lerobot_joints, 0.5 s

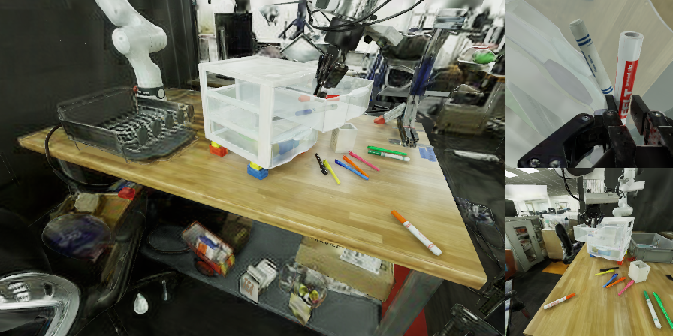R joints 12 19 -8 -108 20 133 -75, 655 88 270, 10 20 -98, -91 42 -1, 16. Camera 180 530 445, 74 -39 -54, -46 -89 1
{"j1.pos": 11.7, "j2.pos": 19.3, "j3.pos": -7.7, "j4.pos": -107.6, "j5.pos": 19.7, "j6.pos": 132.7, "j7.pos": -75.2, "grip.pos": 20}

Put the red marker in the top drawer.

{"j1.pos": 11.3, "j2.pos": 20.2, "j3.pos": -6.5, "j4.pos": -110.1, "j5.pos": 22.1, "j6.pos": 136.3, "j7.pos": -76.9, "grip.pos": 0}
